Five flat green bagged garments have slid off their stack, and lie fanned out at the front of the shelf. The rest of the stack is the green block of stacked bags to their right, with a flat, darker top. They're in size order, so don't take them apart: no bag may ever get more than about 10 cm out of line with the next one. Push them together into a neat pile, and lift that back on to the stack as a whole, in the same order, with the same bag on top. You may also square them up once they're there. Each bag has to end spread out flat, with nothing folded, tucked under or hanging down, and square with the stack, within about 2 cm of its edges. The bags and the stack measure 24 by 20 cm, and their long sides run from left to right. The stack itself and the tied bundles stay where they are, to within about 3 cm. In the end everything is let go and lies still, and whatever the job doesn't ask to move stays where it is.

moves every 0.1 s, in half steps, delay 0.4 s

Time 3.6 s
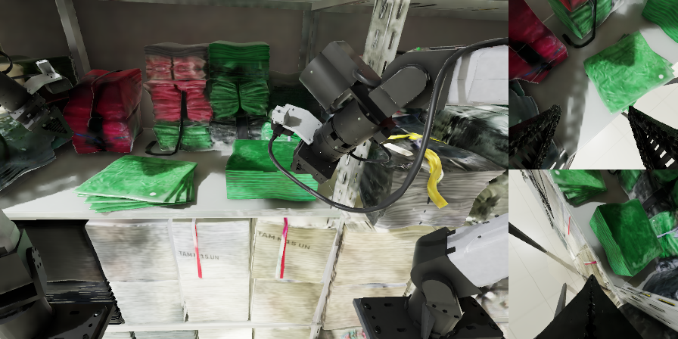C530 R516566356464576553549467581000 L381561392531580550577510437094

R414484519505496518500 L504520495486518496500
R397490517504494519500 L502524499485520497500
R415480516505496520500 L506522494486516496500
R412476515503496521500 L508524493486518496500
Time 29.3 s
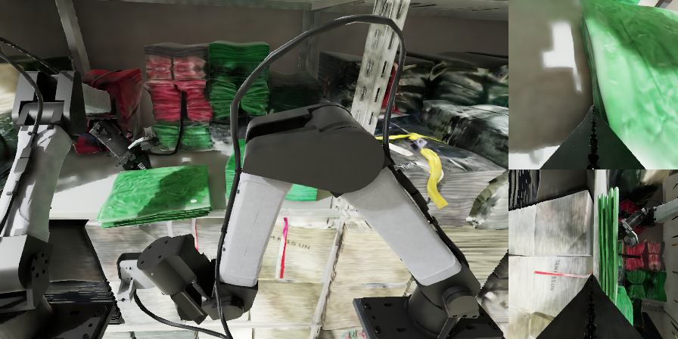C530 R451606348450522584500403525000 L421606411566574487502481402000

R523530501507508487500 L497502504
R527538499505506484500 L497502504
R527542499504506482500 L497502504
R524542498503504485500 L497502504
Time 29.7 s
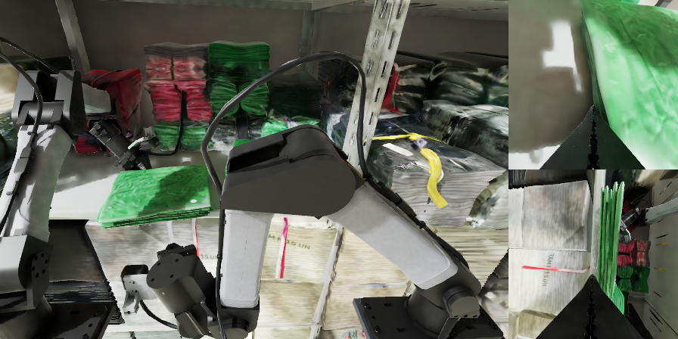C530 R453607347454512588498401512000 L421606411566574486502481402000

R520534498502504487500 L497502504
R513522499500502491500 L497502504
R509508500 L497502504
R506506499 L497502504
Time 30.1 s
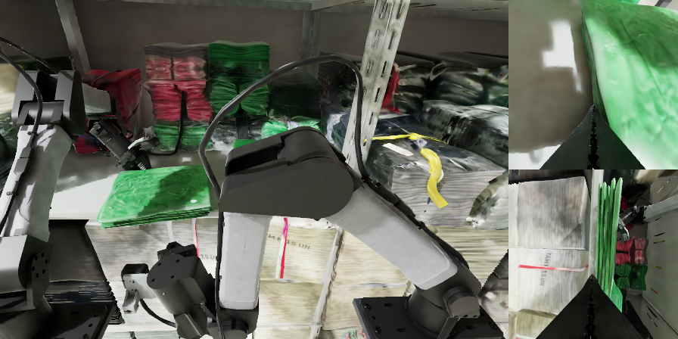C530 R454607347456511589497401511000 L421606411566574486502481402000

R504504500
hold
hold
hold
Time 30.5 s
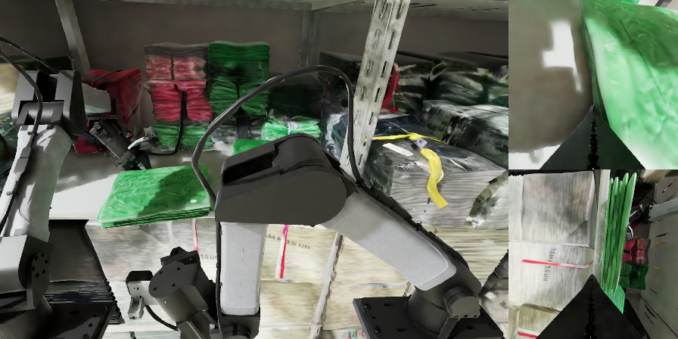C530 R455610347457512590494401510000 L421606411566574486502481402000

hold
R497494499
R497494499
R497492499
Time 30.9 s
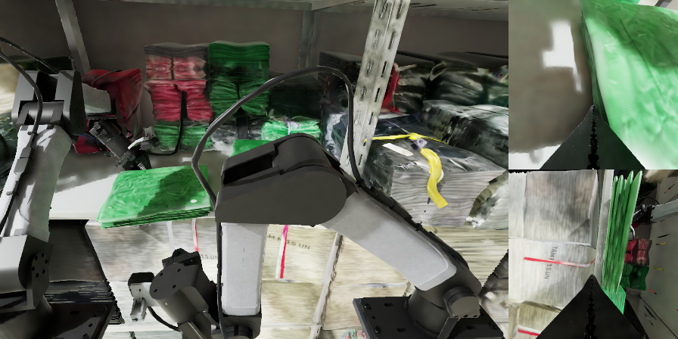C530 R456612347458513590492401510000 L421606411565574486502481402000

R497492499
R497492499
R496492500
R496492500
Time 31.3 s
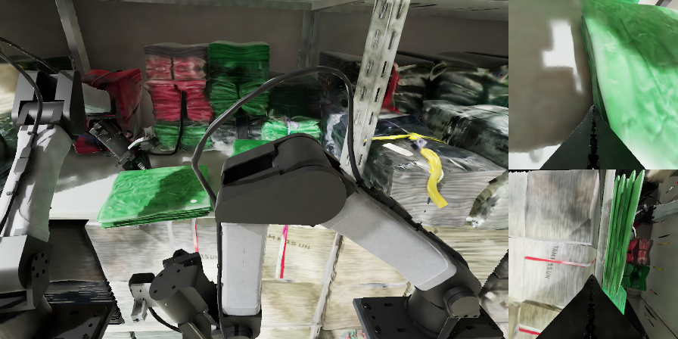C530 R456612347458513590491401511000 L421606411565575487502481402000

R497492499
R496492500
R497494499
R497496499
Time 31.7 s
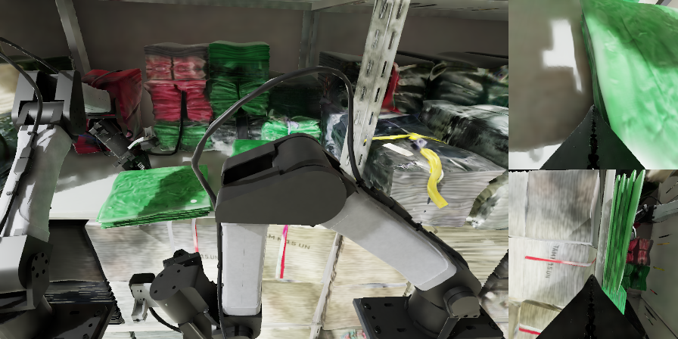C530 R456612347458513590491401511000 L421606411565575487502481402000

hold
hold
R489500504501500502540 L495488524506494499500
R478502510501502502540 L488476548513490499500
R470502517503502501540 L484448548516484500500
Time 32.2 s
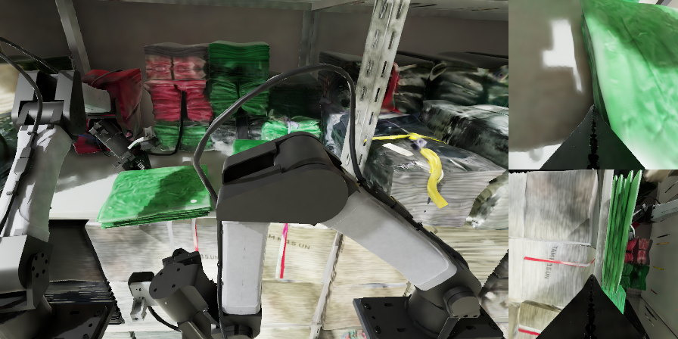C530 R456611347458513590492401511000 L421606411565575487502481402000

R463506521503504501540 L483434530512480498500
R474518519503504496540 L485442506503480494500
R482530521503504489528 L484414495506480494500
R489544525503504485512 L485390490510480494500
R483546528503504485505 L485374486513478495500
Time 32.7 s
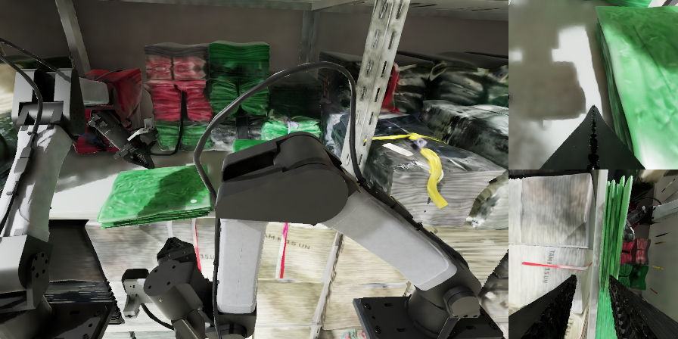C530 R453609347457511590496401510056 L419601418563578496504491400000

R479546532503506485500 L481378470513474490500
R477546536503506485500 L475394456513470486500
R472546541505506484500 L475410447511470482500
R470544544505508484500 L471424445513468479500
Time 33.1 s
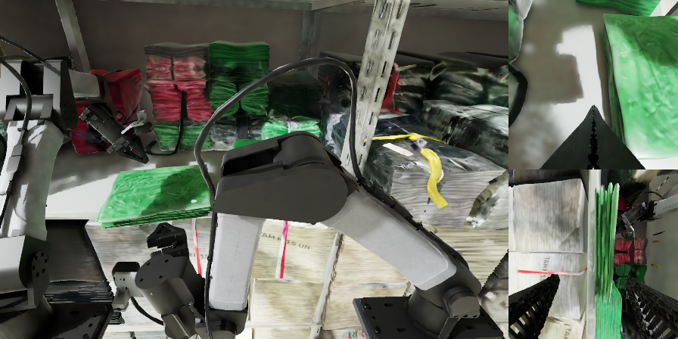C530 R450606348457509590500401510093 L415594418562579503513493401000

R466544549505508481500 L475432443517468477500
R463544553505508481500 L479440443517468477500
R461544557505510481500 L478438444520468475500
R458544560505510481500 L479438446523468476500
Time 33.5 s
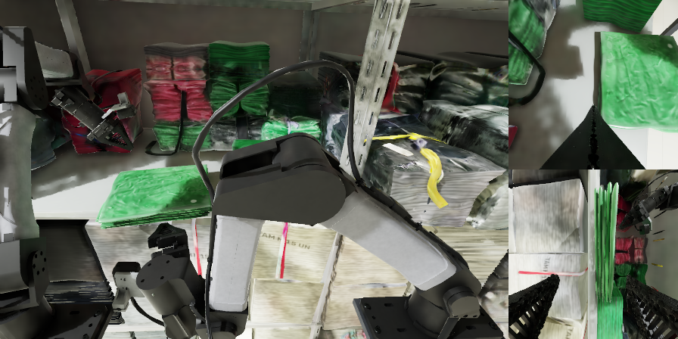C530 R450606348457509590502401511093 L409581411561578514526497403000

R456544564505510481500 L480442445521470477500
R454544569505512481500 L479440443521472477500
R452544573505512481500 L479440443520472475500
R451544576507514480500 L481444442519472476500
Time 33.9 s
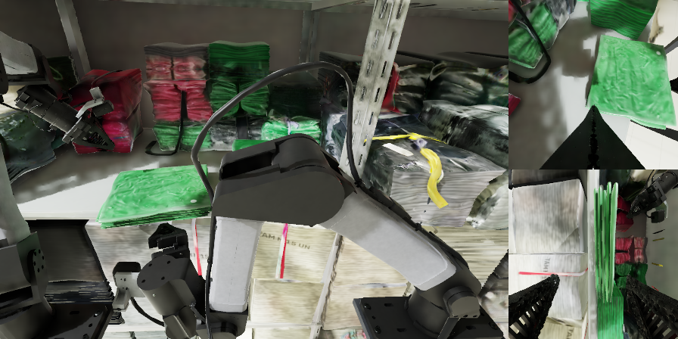C530 R450606348457509590502401511093 L402576399562573528542499409000

R450544579507516480500 L481444437519472476500
R449544584507518480500 L485446437520474475500
R448544587507518480500 L487448441520476475500
R448544587507518480500 L501456456516484480500
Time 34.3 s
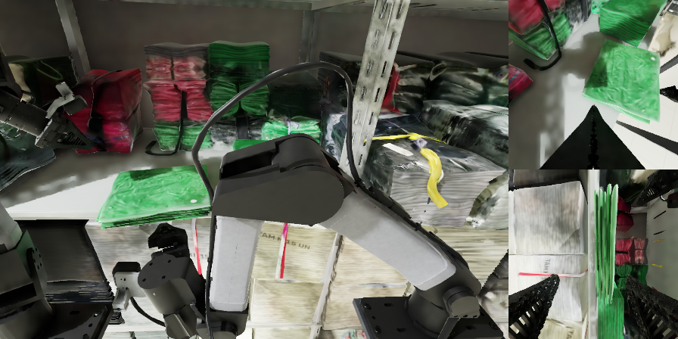C530 R449607348456509589502401511093 L395571389560568543556502417000

R447544589508520482500 L511460462513488479500
R446544592508520482500 L515462462513492479500
R446546592506520483500 L514464460512492480500
R446546595506522483500 L513466463512492480500
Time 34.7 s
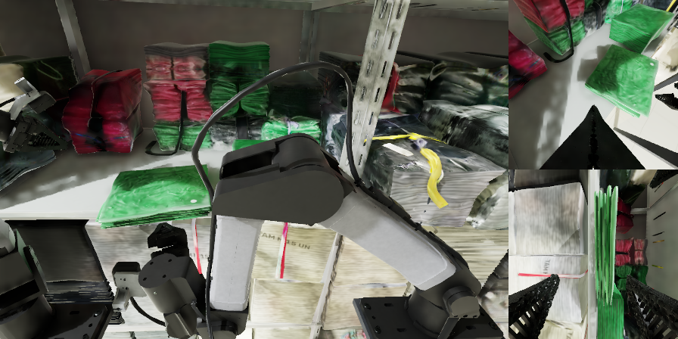C530 R449606348455509589502401511093 L388566379555561556570503428000

R446546595506522483500 L519468469510494481500
R446546595506522483500 L524470473510496481500
R446546595506522483500 L522470474511494482500
R445546598506522483500 L523470476511494482500
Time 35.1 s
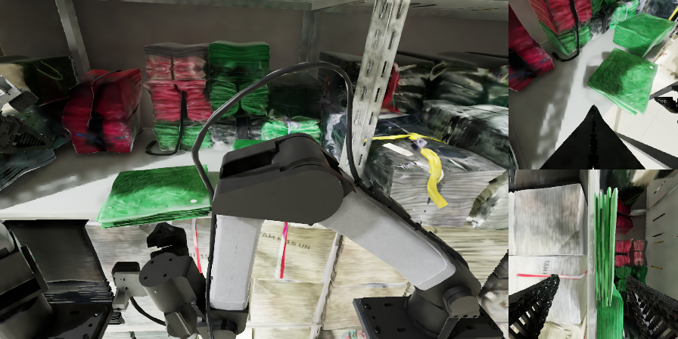C530 R449606348454509589501401511093 L385564375553558562574503433000

R445546598506524483500 L521470477511494482500
R443546599506524483500 L521470481510496485500
R443546599506524483500 L523474485510498485500
R443546599506524483500 L527476487508500486500
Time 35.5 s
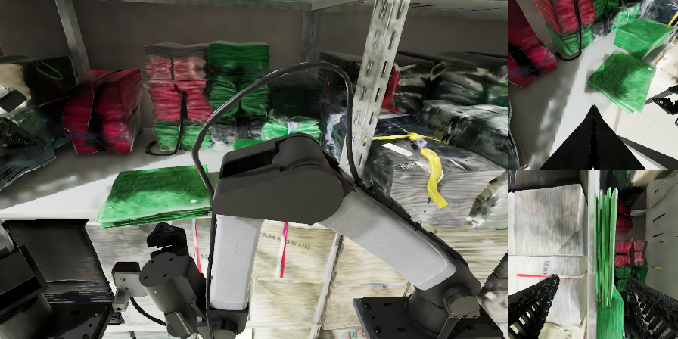C530 R449606348454509588501401511093 L383563372552556564577502436000

R443546599506522483500 L529476491508500486500
R443546599506522483500 L527476491507500484500
R443546599506524483500 L527478491508500486500
R445546598506524483500 L527478491508500486500
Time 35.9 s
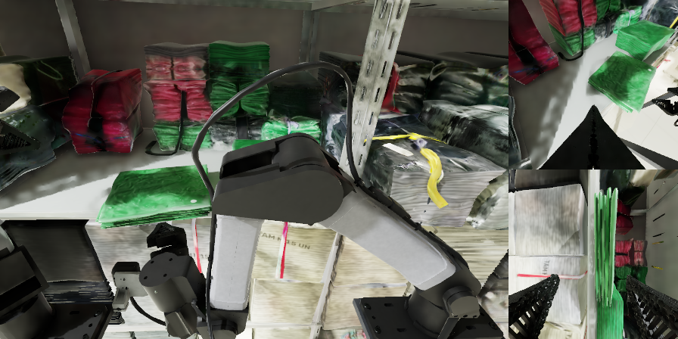C530 R449606348454509588501401511093 L383562370551555566578502438000

R443546599506524483500 L522480494507500487500
R443546599506524483500 L514484497504500491500
R445546598506524483500 L507492501503500494500
R445546598506524483500
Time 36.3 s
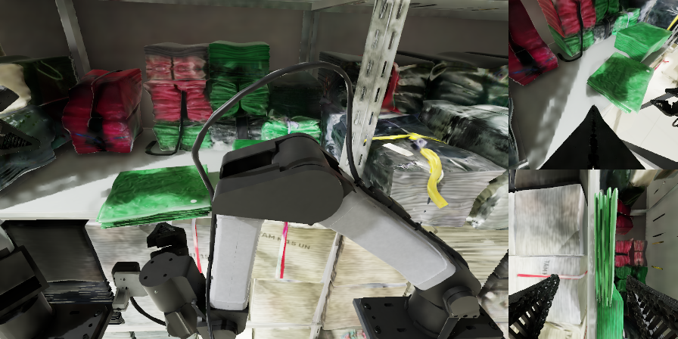C530 R449606348454509588501401511093 L384561369553553566578501437000

R445546598506524483500
R445546598506524483500
R445546598506522483500
R500500500500500500500 L500500500
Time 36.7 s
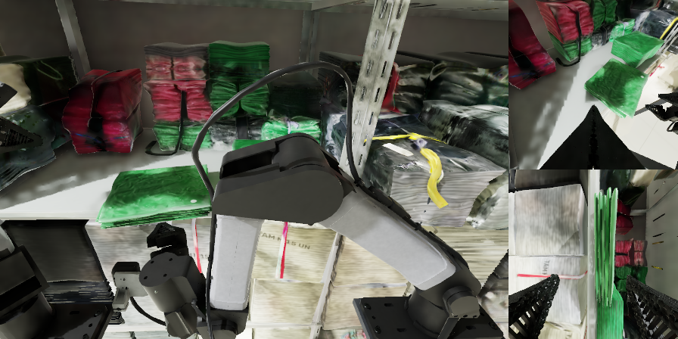C530 R449606348454509588501401511093 L386559369555549568578499437000

hold
R507502496
R508502498
R516504521494508510500
R521502541488514520500
R527508556486520528500
R531514563485524531500
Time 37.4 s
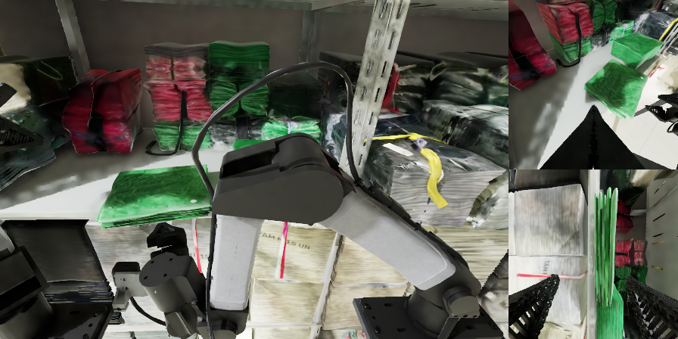C530 R449606348454509588501401511093 L386559369555548568578499437000

R525516548489520522500
R512518537492518518500
R500524532493516513500
R497524527496512509500
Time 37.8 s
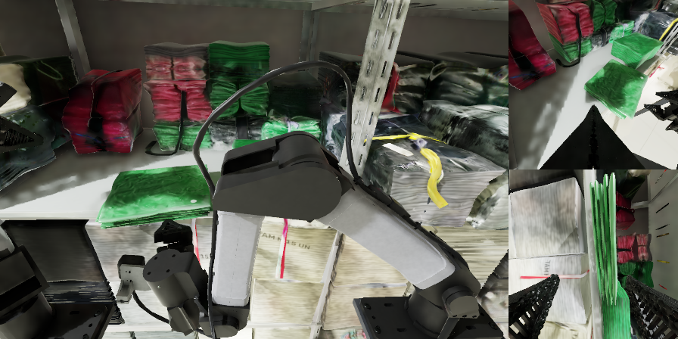C530 R451607352457509590510402515093 L386559369555548568578499437000

R494528526497510502500
R497538527497508495500
R494540526498508492500
R498540522500506491500
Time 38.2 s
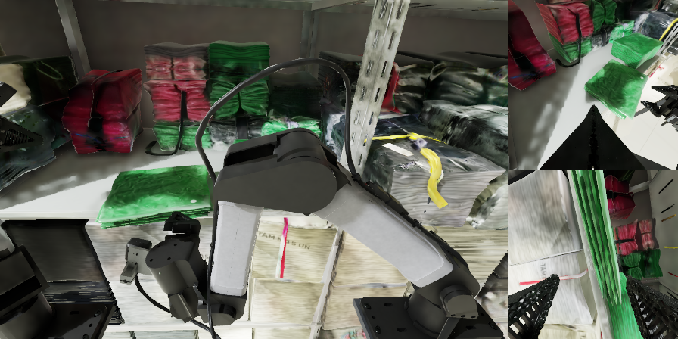C530 R451606357462508592523404518093 L386559369555548568578499437000

R497546520500504491500
R497548520500504488500
R494546522500504488500
R492542523500504488500
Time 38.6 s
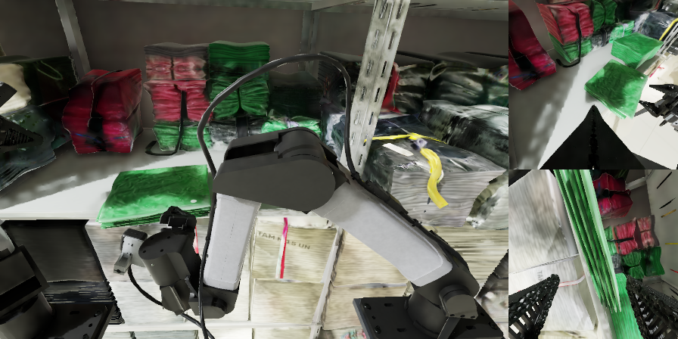C530 R449604359464508593527406519093 L386559369555548568578499437000

R496542518500502488500
R499546514499502487500
R502548512499502487500
R501548511499500487500
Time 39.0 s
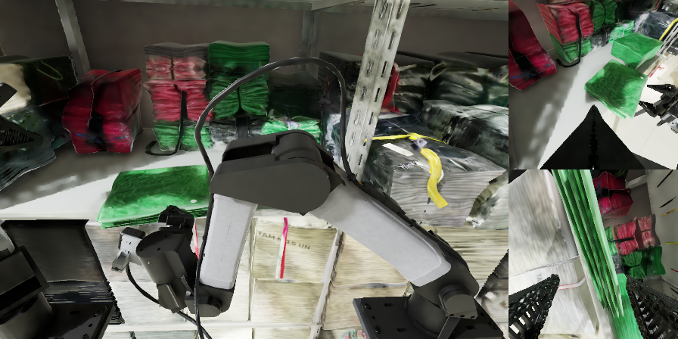C530 R448604360465507593528406518093 L386559369555548568578499437000

R503546510499500487500
R504546511499500487500
R503540510500500488500
R501526506500500491500
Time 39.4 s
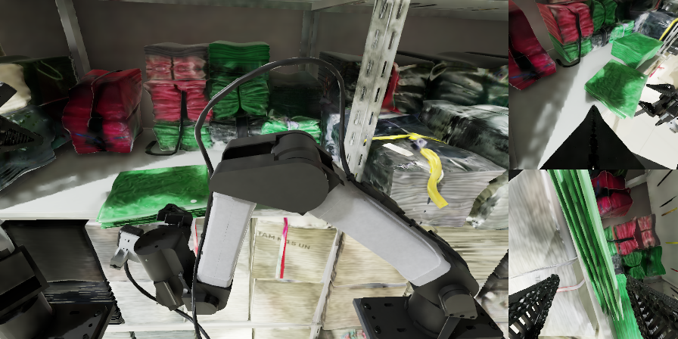C530 R447604361465507593529406518093 L386559369555548568578499437000

R502512503
R504510503
R504510503
R504510503
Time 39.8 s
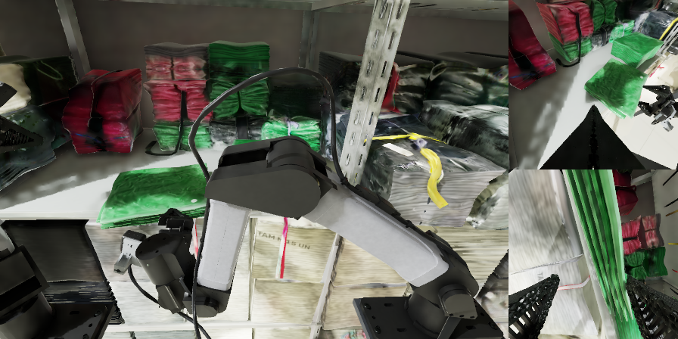C530 R447608362466509594525405518093 L386559369555549568578499437000

R504510503
R503510501
R503510501
R503508501
R503508501
R503508501
R503508501
R503508501
R503506501
R503506501
R503506501
R503504501
R503504501
R503504501
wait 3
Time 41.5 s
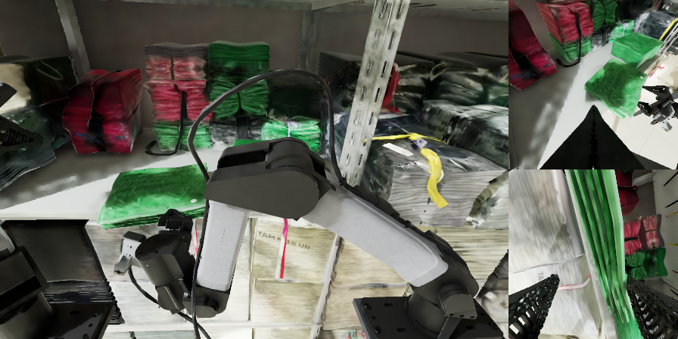C530 R447609362466509594524405518094 L386559369555549568578499437000

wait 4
R496502505
R492502509
R486500512
R484500516
R489480513505498488500
R495460507510496476500
R500448504515496466500
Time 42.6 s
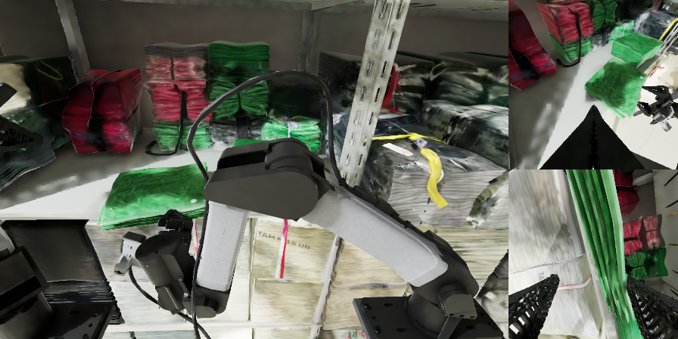C530 R447609363466509594524405518094 L386559369555549568578499437000

R502436503519494460500
R500436516521494463500
R496436525519496473500
R491436528518496483500
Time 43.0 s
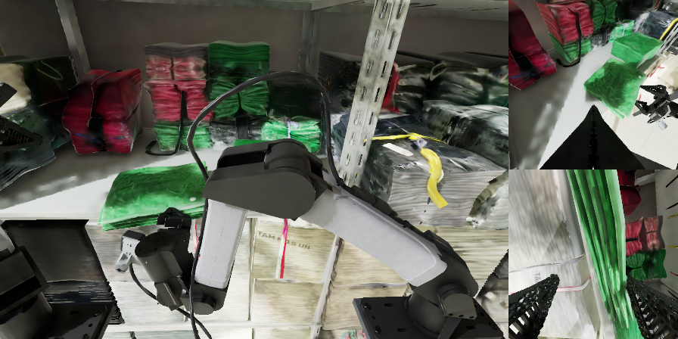C530 R447609365467509594519403516094 L386559369555549568578499437000

R489440525515496494500
R488442520510496501500
R486446517508496507500
R488448516508498509500
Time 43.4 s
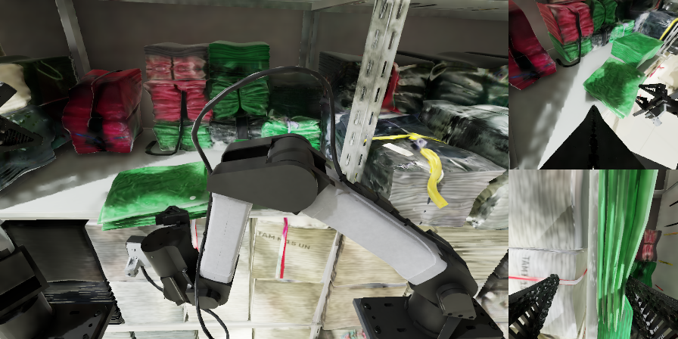C530 R449610367468510594497401510094 L386559369555549568578499437000

R488450516508498509500
R487452514508498509500
R487452510506500510500
R488452502506500510500
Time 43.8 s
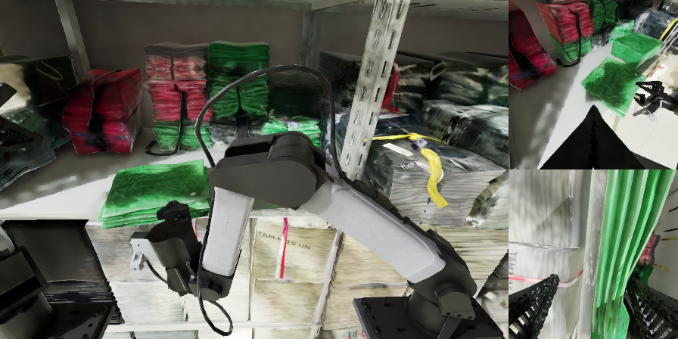C530 R449609371467510594491401507094 L386559369555549568578499437000

R486452499506500510500
R486452499506500510500
R487452498506500510500
R487452498506500510500
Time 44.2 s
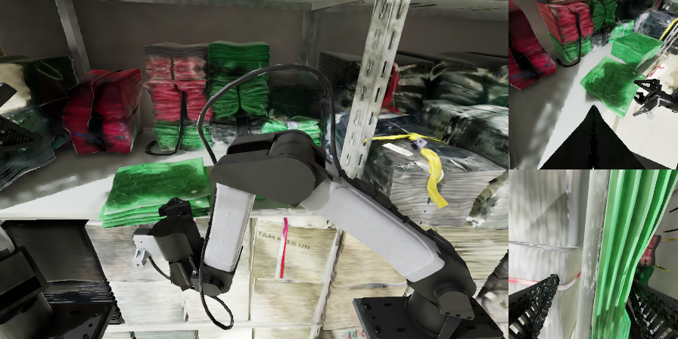C530 R450609373466510594491401507094 L386559369555549568578499437000

R487454498506500510500
R487454498506500510500
R486456496505500513500
R485456497505498513500
R486458496503498514500
R486460496503500514500
R489468497503500514500
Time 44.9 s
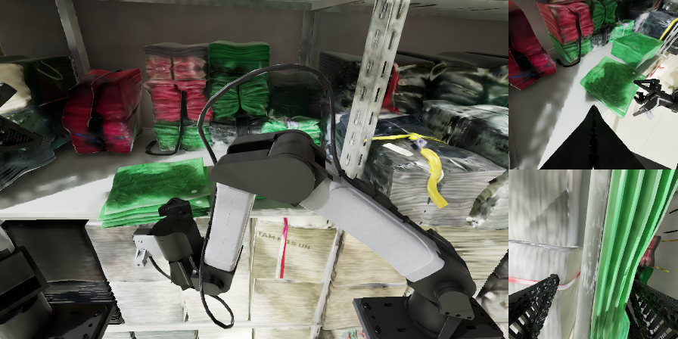C530 R450608374467510594489401507094 L386559369555549568578499437000

R495480498501500511500
R502496499
R503502498
R503504498
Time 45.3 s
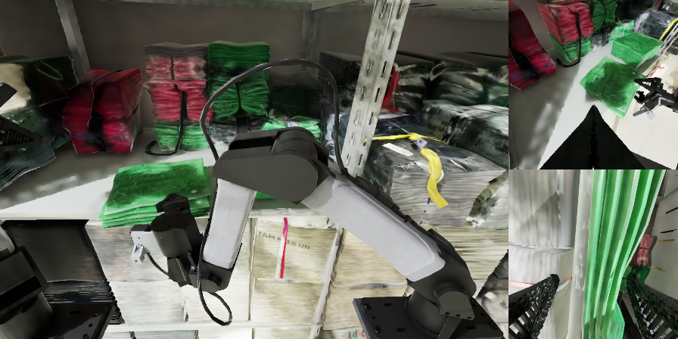C530 R448605374466508594492400505094 L386559369555549568578499437000

R503504498
R503504498
R503504498
R503504498
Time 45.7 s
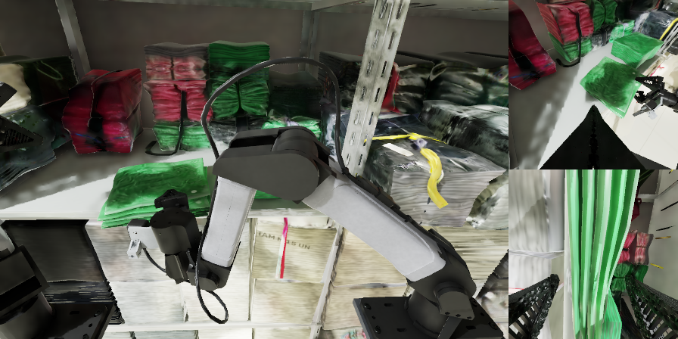C530 R448603374466506594495400504094 L386559369555549568578499437000

R503504498
R503504498
R504504500
R503504498 L521510520499508503500
R502504499 L540518542496516505500
L542520545495518507500
L543528552494518510500
